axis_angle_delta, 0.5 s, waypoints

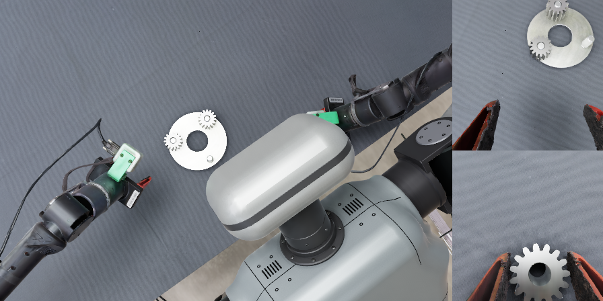R 185 -221 21, 27 50 -83, 88 -48 -1, 42. L 339 168 151, 17 -54 -82, -96 -29 0, 70. Camera 108 102 1301, 13 -10 -99, -60 -80 0

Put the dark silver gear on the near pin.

right position: 0.5 1.2 4.8; rotation: -0.12 -0.01 0.99 3.1; gripper: 0.0
left position: 0.0 0.0 0.0; rotation: 0.34 0.77 0.54 0.1; gripper: 7.0
